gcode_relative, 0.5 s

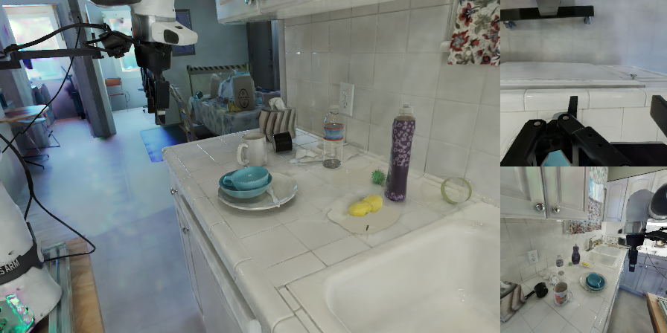R 359 31 257, -11 18 -98, 8 98 17, 73. Camera 185 -698 411, 46 80 -39, 85 -52 -8

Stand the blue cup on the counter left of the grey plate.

G91 G1 X53.0 Y-3.2 Z-29.2 A-4.8 B-1.4 C0.6 S42.9
